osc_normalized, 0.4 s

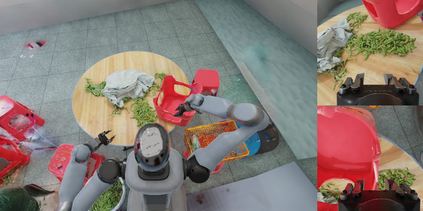R 462 -144 224, 26 41 -87, -93 35 -11, 45. L 313 318 182, 69 -38 -62, -68 -63 -38, 43. Camera -191 -28 1330, 55 1 -84, 0 -100 -1

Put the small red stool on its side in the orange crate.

[0.065, 0.118, -0.236, 0.000, 0.000, 0.000, 0.13, 0.000, 0.000, 0.000, 0.000, 0.000, 0.000, 0.13]
